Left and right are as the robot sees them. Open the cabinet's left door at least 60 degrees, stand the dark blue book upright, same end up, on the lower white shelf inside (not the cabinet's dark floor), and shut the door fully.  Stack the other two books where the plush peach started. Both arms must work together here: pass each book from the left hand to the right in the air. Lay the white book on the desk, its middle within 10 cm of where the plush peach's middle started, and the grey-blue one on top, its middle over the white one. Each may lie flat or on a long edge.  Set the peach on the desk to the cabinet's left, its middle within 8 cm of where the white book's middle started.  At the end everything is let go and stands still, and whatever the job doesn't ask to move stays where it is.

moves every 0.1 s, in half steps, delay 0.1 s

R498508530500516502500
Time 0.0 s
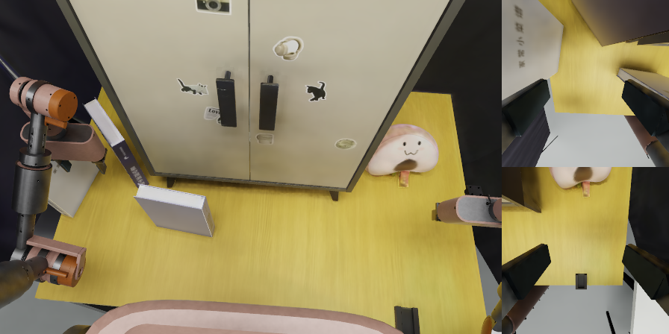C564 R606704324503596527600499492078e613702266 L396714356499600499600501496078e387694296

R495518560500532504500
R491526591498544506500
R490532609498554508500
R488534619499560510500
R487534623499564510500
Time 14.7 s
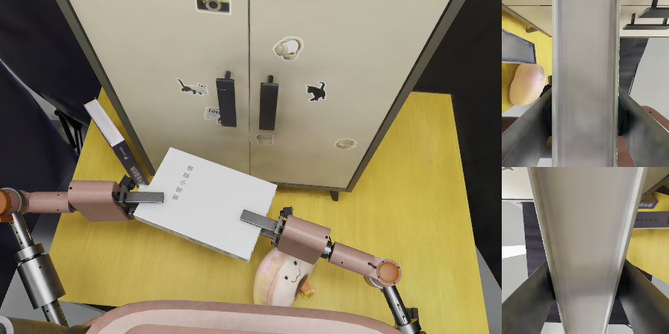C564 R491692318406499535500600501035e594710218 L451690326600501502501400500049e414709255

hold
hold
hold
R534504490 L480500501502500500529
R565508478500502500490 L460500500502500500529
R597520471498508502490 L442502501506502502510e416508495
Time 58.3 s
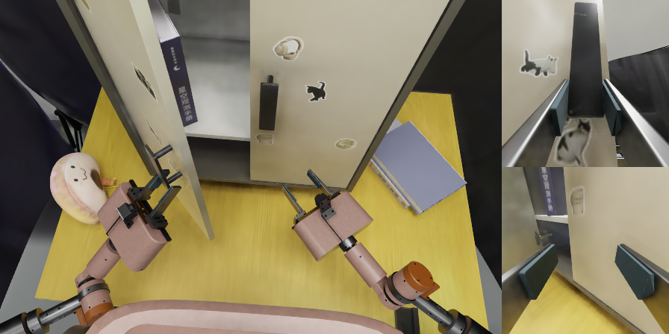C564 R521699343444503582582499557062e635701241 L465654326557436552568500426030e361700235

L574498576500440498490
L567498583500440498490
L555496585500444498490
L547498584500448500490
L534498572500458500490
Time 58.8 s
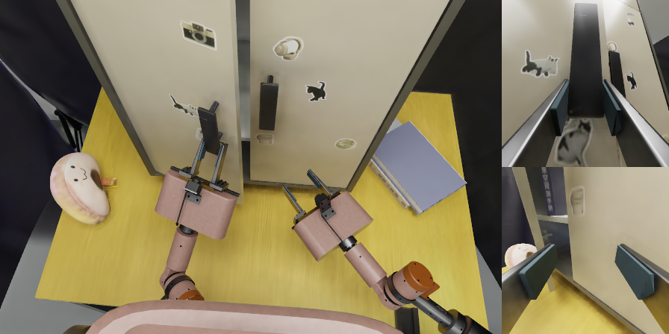C564 R521699343443503582582499557062e635701241 L481654346524436573595500469030e410709227

L523500559500466500490e554498565
L514500541500476500490
L512498531500484500490
L507496524500488500490e499504550
L505498518500490502490e494504544
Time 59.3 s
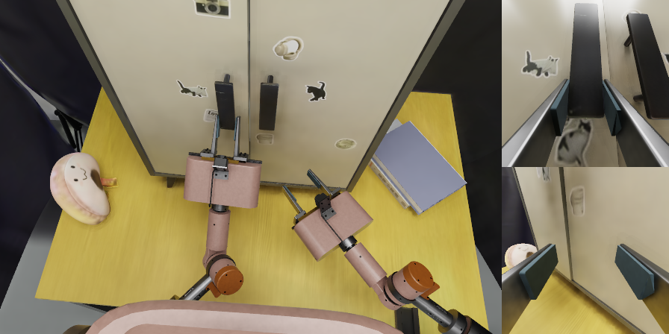C564 R521699343443503582582499557062e635701241 L484654357508436576599500490030e424709237

L505500510
L502500504
hold
hold
L502500502500498500522
L502500502500498500522
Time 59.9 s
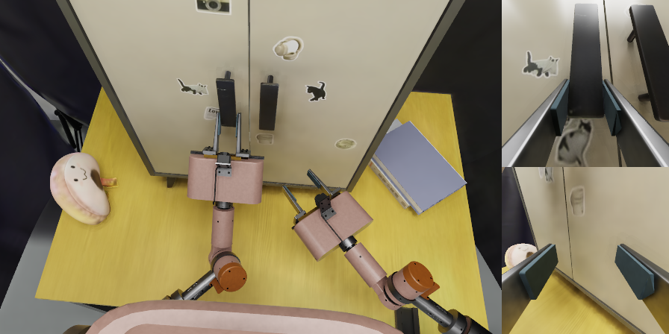C564 R521699343444503582582499557062e635701241 L485654358506436576600500492037e423709242

L502498502500500500514
hold
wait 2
L499518480
L496536458
L497550444e453510484
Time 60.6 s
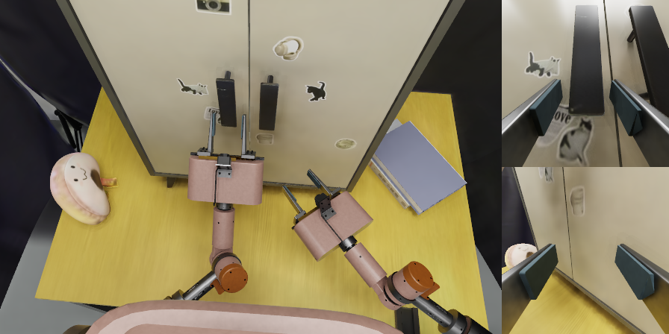C564 R521699343443503582582499557062e635701241 L484657355505435576600500493051e421709240

L497556436e449510485
L499550444
L500540454
L499522474
L502508492
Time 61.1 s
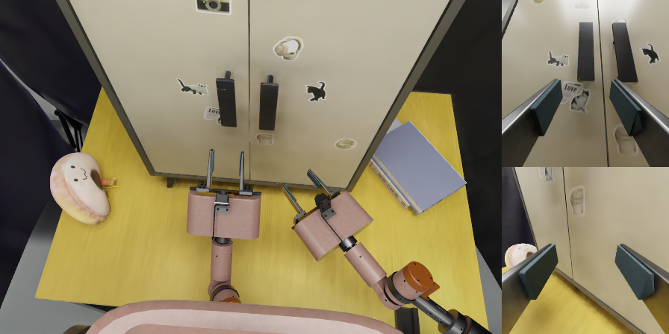C564 R521699343444503582582499557062e635701241 L483668342506436577600500493051e414711236

hold
hold
hold
hold
hold
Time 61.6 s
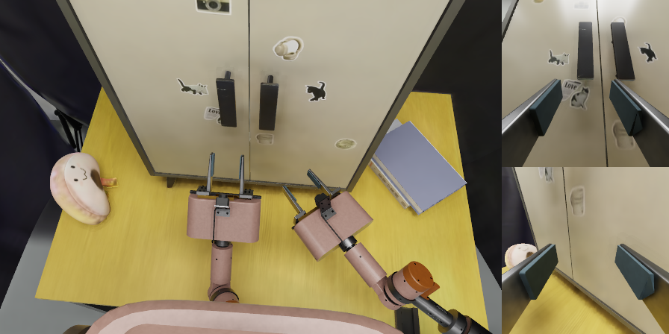C564 R521699343444503582582499557062e635701241 L484668342506436577600500493051e414711235

hold
hold
hold
hold
hold
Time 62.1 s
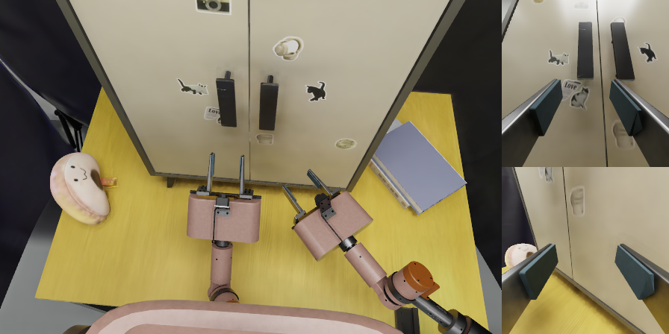C564 R521699343444503582582499557062e635701241 L484668342506436577600500493051e414711235

hold
hold
hold
hold
hold
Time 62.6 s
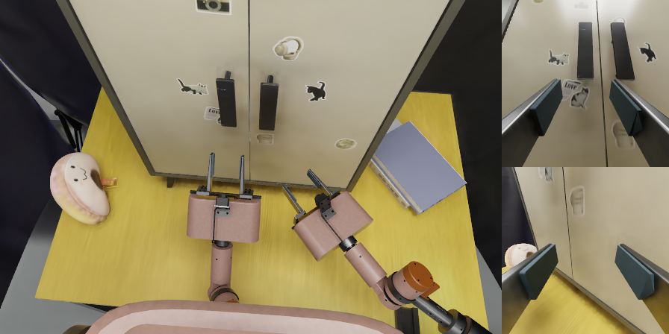C564 R521699343444503582582499557062e635701241 L484668342506436577600500493051e414711235

done
